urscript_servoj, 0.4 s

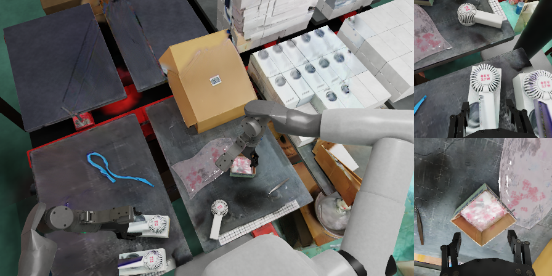R joints 112 46 -127 -99 25 23 63, 402 -212 110, -2 4 -100, 94 34 0, 71. L joints -100 68 116 -96 -43 -4 -72, 340 207 127, -20 -62 -76, -95 30 1, 56. Camera 121 66 1043, 39 -18 -90, -42 -91 0
servoj([1.9534, 0.8046, -2.2242, -1.7315, 0.4416, 0.3973, 1.1063]) # right
rq_move(4) # right
servoj([-1.7467, 1.1934, 2.0325, -1.6824, -0.7505, -0.0647, -1.2563]) # left
rq_move(56) # left

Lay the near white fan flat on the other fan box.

rq_move(0) # right
servoj([-1.9002, 1.2603, 2.1008, -1.7056, -0.7958, 0.0042, -1.2876]) # left
rq_move(2) # left
